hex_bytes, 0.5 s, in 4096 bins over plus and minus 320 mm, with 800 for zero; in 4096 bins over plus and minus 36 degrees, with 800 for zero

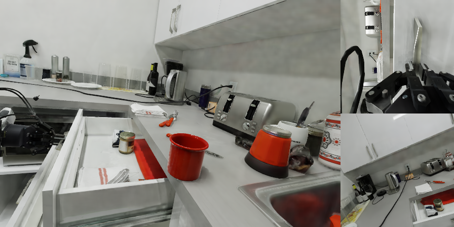R -363 302 590, 93 12 35, -11 99 -7, 15. Camera 222, 4 23 97, 99 -16 0

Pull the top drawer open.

8028007E07FD806807F5B
